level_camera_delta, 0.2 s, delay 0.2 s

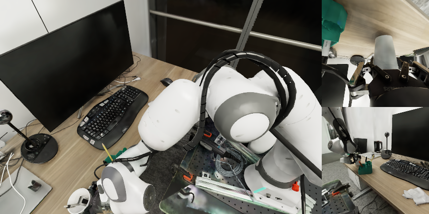R -312 751 150, -81 58 8, -9 1 -100, 81. Camera 837, 0 76 65, 100 0 0

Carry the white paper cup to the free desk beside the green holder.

R513515498499501501499
